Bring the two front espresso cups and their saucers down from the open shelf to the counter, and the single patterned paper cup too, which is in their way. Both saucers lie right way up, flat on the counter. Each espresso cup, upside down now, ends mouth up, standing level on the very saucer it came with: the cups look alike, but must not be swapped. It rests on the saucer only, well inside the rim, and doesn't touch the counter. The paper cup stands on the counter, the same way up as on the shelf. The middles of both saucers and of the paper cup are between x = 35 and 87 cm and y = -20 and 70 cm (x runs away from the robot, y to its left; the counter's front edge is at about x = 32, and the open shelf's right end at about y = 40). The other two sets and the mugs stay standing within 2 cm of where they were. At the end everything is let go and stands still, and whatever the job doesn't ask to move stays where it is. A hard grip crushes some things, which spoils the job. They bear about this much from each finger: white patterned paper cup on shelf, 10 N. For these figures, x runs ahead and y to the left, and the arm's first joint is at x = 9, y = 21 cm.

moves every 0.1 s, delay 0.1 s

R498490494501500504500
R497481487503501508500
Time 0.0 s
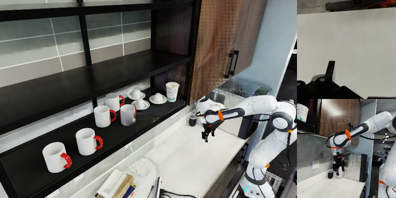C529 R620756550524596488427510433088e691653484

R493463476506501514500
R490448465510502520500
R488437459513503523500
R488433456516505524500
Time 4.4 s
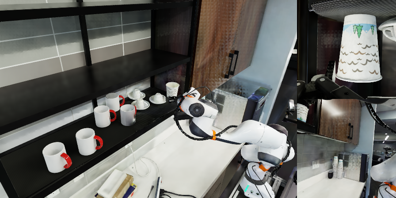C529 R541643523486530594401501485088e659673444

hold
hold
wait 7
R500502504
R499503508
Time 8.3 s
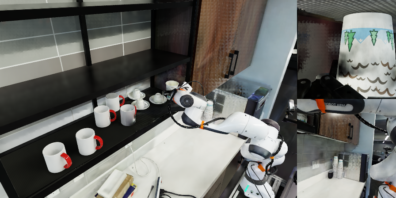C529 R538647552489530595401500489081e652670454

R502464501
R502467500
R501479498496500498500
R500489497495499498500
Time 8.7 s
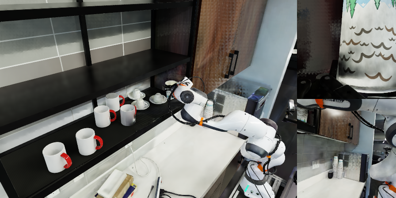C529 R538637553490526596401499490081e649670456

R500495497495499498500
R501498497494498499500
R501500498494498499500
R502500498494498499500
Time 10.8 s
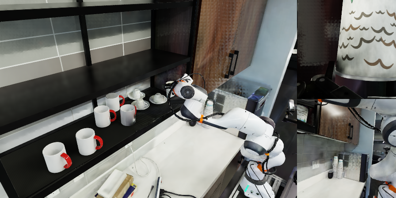C529 R538635552489531595401501489088e648669459

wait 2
R502501496
R502502492
R503504485
R504506479
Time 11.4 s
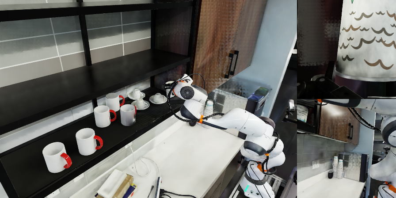C529 R538635551490530595401501489088e648670458

R504510475499503501500
R504515475499505501500
R502518478499508502500
R500517482500509502500
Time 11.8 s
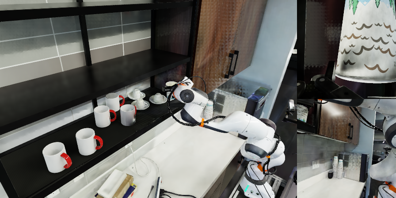C529 R539638545493531595400502492088e648671455

R497513486500508502500
R496510491501508502500
R496507493501507502500
R496505494500506502500
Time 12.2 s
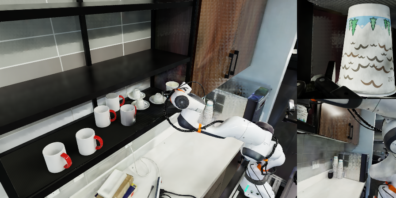C529 R539643541501531595400502500088e644675453

R497504493500506502500
R497503493500505503500
R497503492500505503500
R497502493500504503500
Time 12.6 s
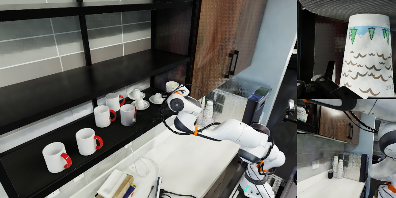C529 R539646539507531595400503506088e640678454

R497499494500503503500
R497497496
R497496498
R498495498
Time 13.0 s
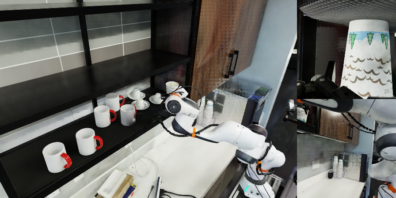C529 R538648538510530595401502510088e638680454

R498495498
R499496498
R499498499
hold
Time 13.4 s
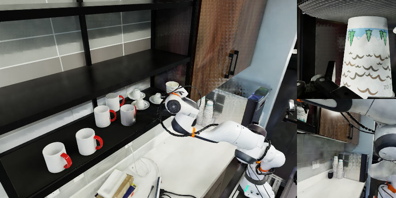C529 R538646538510530595401501510088e637680455

hold
hold
hold
hold
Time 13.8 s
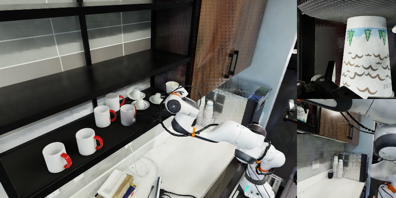C529 R538646538510530595401500510088e637680455

hold
hold
hold
hold
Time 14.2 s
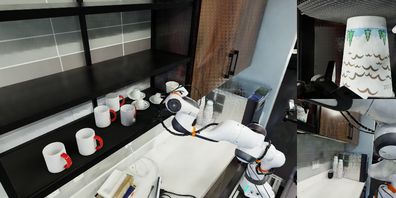C529 R538646538509531595400500510088e637679456

hold
R501501504
R501502509
R502503518
R502505527
R501505533
R501503534
R501501526
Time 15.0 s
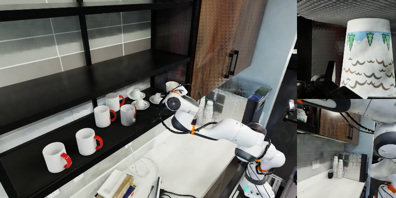C529 R538648544510533594401500510088e637678457

R502500522
R502499518
R502498517503499499500
R502497517503499499500
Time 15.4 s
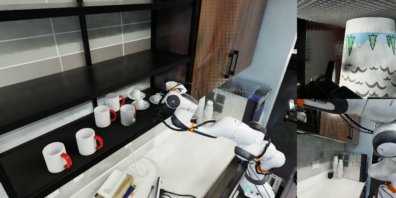C529 R538649549510533594401500510088e637678458

R502497515503499499500
R503496515503499499500
R503496515503500499500
R503496516503500499500
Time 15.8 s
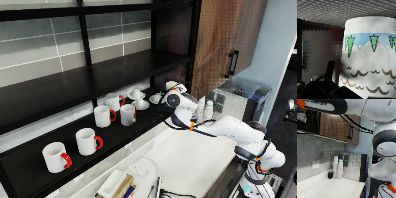C529 R539650551509534594400500510088e638677458

R502496514504500499500
R502496512504499499500
R502496509503499499500
R502496507503500499500
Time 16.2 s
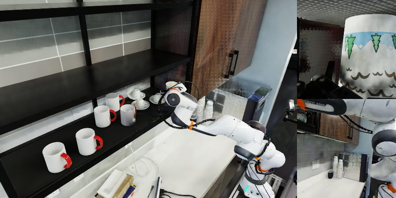C529 R539650554509534594400500510088e637677459

R502496506503500499500
R502496506503500499500
R502496506503500499500
R502497504
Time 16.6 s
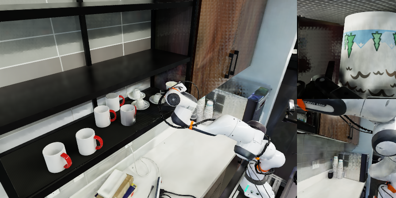C529 R539649555509533594400499510088e638677459

R502499501
hold
R501500497
R500500497
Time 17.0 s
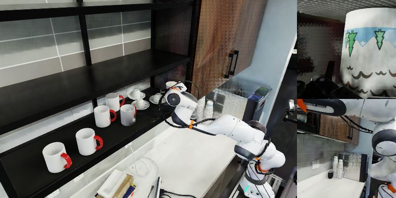C529 R539648556509532594400500509088e638677459

hold
hold
hold
hold
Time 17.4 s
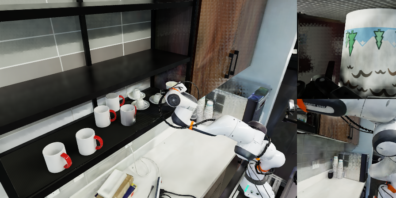C529 R539648555509531595400500509088e638677458

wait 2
R500500501500500500493
R500500501500500500493
R500500501500500500495
hold
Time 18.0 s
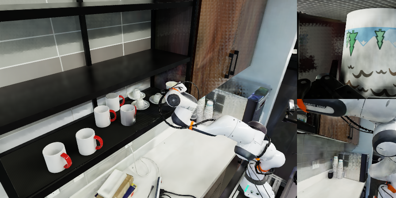C529 R539648555509531595400500510081e638677458

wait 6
R500494500
R500487500
R499476500
R499467500
R499465499
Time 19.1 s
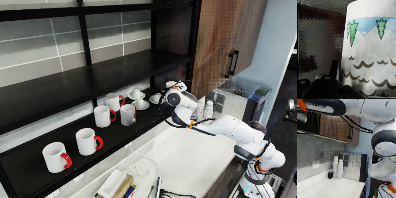C529 R539645556509529595400500510081e637677459

R499469498
R498480497496499500500
R497490496496499500500
R498497495496499500500
